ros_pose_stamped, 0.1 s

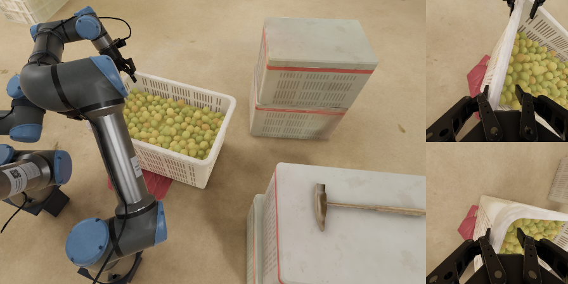R 561 225 281, 0 -46 -89, 49 -77 40, 57. L 342 170 287, 50 -11 -86, 50 -77 39, 57. Camera 42 -585 1073, 48 32 -82, 56 -83 0
right_pose: {position: {x: 0.5605, y: 0.2246, z: 0.2809}, orientation: {x: 0.939, y: 0.248, z: -0.062, w: 0.229}}
right_gripper: {position: 0.0566}
left_pose: {position: {x: 0.3424, y: 0.1700, z: 0.2871}, orientation: {x: 0.913, y: 0.308, z: 0.229, w: 0.138}}
left_gripper: {position: 0.0569}

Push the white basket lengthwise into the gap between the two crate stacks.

right_pose: {position: {x: 0.5637, y: 0.2183, z: 0.2869}, orientation: {x: 0.939, y: 0.246, z: -0.061, w: 0.232}}
right_gripper: {position: 0.0564}
left_pose: {position: {x: 0.3446, y: 0.1671, z: 0.2898}, orientation: {x: 0.913, y: 0.305, z: 0.232, w: 0.142}}
left_gripper: {position: 0.0562}
